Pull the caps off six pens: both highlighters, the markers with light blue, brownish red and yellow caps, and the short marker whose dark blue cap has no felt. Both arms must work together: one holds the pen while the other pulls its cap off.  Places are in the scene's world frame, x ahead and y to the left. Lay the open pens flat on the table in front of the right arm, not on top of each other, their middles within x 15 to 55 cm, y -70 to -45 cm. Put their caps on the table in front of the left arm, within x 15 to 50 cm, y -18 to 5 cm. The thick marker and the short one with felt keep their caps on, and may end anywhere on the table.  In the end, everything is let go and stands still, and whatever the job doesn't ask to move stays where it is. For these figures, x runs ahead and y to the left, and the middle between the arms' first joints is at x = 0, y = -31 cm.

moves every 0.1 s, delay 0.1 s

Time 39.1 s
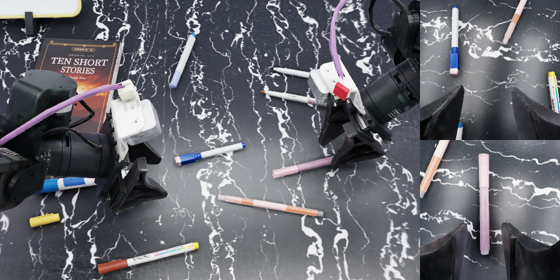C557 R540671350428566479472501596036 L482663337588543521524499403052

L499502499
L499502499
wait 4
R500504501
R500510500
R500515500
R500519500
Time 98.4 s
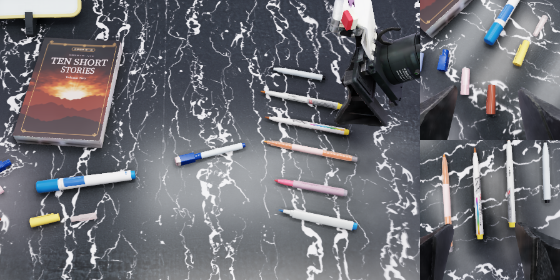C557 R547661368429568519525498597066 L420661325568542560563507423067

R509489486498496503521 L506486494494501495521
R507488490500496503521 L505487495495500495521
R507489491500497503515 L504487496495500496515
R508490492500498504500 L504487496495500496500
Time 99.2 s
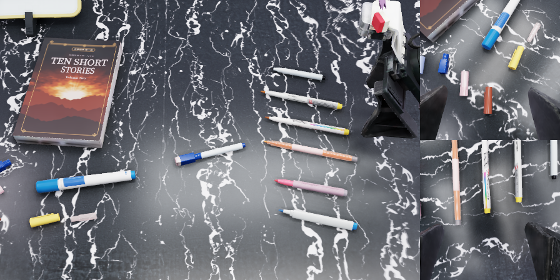C557 R554659364429568517523501597087 L421657325569542559563505423088

R501493494500498504500 L504491496495500496500
R498494495500498504500 L504492496495500496500
R497495495499498504500 L504492496496500496500
R497495496499499504500 L503493496496500496500
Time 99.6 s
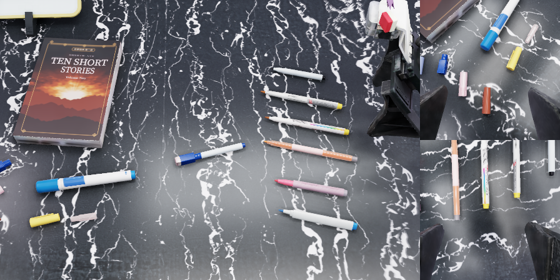C557 R556658364429568517523500597087 L421657324569542559563505423088

R497495496499499504500 L503493496495500496500
R497496497500499503500 L503494497496500496500
R498497498 L503497497496500497500
R499498499 L503499497497500497500
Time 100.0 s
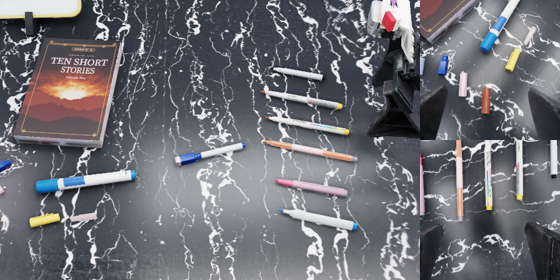C557 R555657363427566516522501598087 L421655324569542558563503423088

L502500498
hold
hold
hold
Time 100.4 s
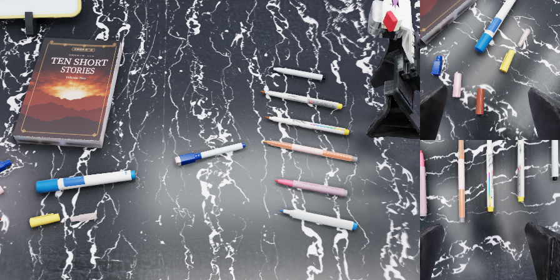C557 R555657363426566515521501598087 L422655323571542557563499423088

hold
hold
hold
hold
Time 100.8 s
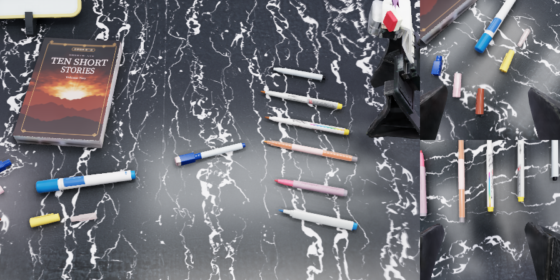C557 R555657363426566515521501598087 L422655323571542557563499423088

hold
hold
hold
hold
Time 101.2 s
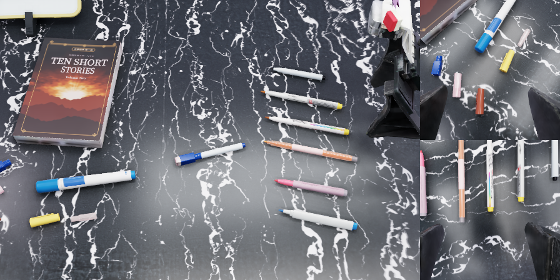C557 R555657363426566515521501598087 L422655323571542557563499423088

hold
hold
hold
hold
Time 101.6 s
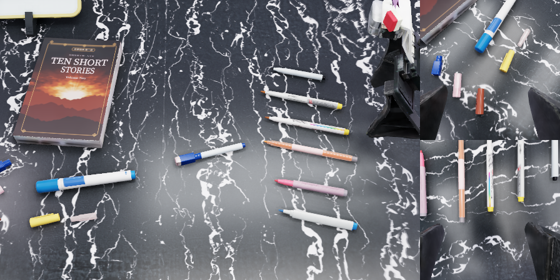C557 R555657363426566515521501598087 L422655323571542557563499423088

done
